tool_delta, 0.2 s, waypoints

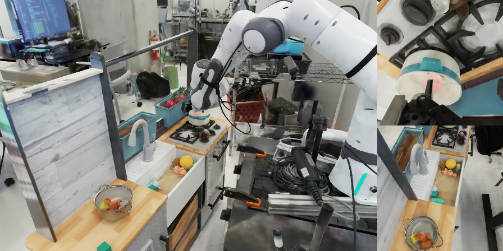R 31 588 1254, -8 88 47, -93 10 -35, 82. Camera 715, 0 47 89, 100 0 0

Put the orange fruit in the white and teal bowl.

R525521494507501505499
